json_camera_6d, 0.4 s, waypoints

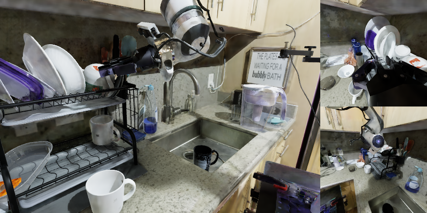R -171 -107 561, -93 32 -20, -33 -41 85, 35. Camera 470, 2 -95 -30
{"arm": {"position": [-0.171, -0.107, 0.561], "rotation": [-0.197, -0.854, -0.482, -0.325, -0.407, 0.854], "gripper": 0.035}}

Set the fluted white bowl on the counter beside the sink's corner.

{"arm": {"position": [-0.248, -0.096, 0.555], "rotation": [-0.201, -0.857, -0.474, -0.320, -0.400, 0.859], "gripper": 0.035}}
